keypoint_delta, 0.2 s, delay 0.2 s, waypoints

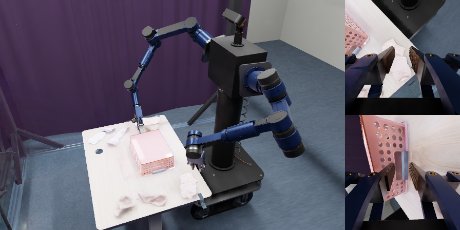R -200 1115 1414, 21 57 -79, -20 82 54, 29. L 125 1034 1022, 9 93 35, 92 6 -40, 29. Camera 1159, 0 56 83, 100 0 0

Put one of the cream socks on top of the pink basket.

R499501501501495497499503501 L499545504503502493496501500
